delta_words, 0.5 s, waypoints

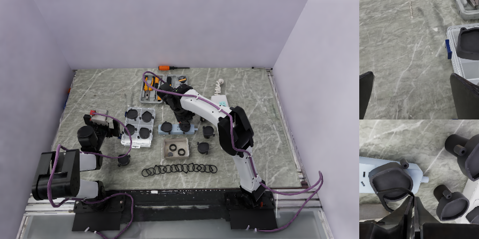R 51 866 528, 21 90 37, 91 -32 26, 3. L -312 863 523, 12 18 98, 99 8 -14, 88. Camera 953, 1 85 52, 100 -1 0

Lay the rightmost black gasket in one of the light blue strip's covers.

R down 14 away 2 tipaway 1 tipleft 1 close 3 L right 0
